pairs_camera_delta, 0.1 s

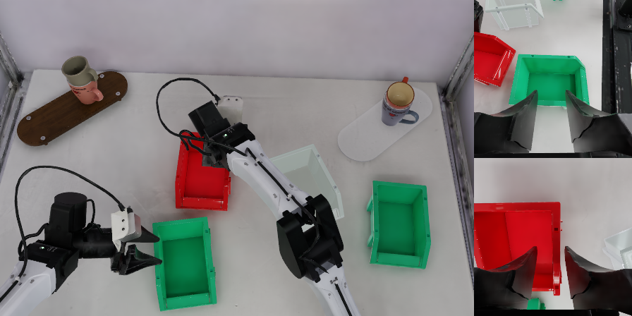R -28 0 1302, 3 -8 100, 100 6 -3, 42. L -167 183 1121, 94 3 35, 17 84 -52, 41. Camera 1196, 0 -51 -86

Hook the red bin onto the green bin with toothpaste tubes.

R: position x=+4 y=+8 z=+15 rotation rx=-1.0 ry=+0.0 rz=-0.8 grip=-1 | L: position x=+0 y=+0 z=+0 rotation rx=-0.1 ry=-0.2 rz=-0.1 grip=+1
